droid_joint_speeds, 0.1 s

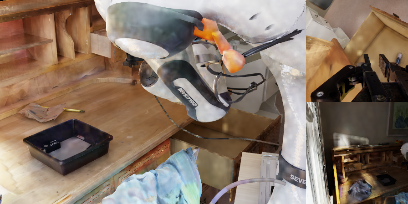R joints 51 60 -73 -159 -25 172 -2, 227 -370 265, -33 -80 -49, -42 59 -68, 23. Camera 108 661 715, 26 -88 -40, -96 -28 0

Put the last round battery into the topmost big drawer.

[0.22, -0.43, -0.16, 0.05, 0.07, -0.33, -0.50, 0.74]
